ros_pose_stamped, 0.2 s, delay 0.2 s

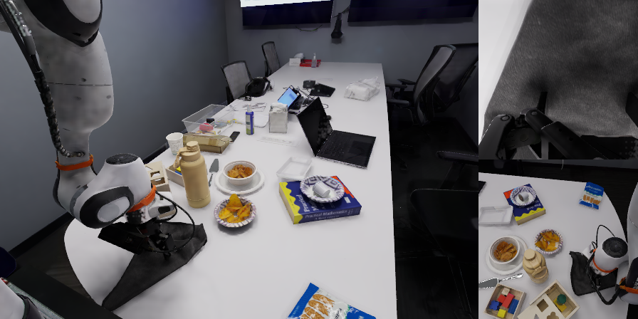R 332 58 12, 0 -1 -100, 1 100 -1, 80. Camera 22 -399 620, 77 38 -52, 41 -91 -6
pose: {position: {x: 0.3322, y: 0.0581, z: 0.0122}, orientation: {x: -0.004, y: -1.000, z: 0.003, w: 0.002}}
gripper: {position: 0.0800}

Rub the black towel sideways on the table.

pose: {position: {x: 0.3294, y: 0.0249, z: 0.0043}, orientation: {x: -0.003, y: -1.000, z: 0.000, w: 0.003}}
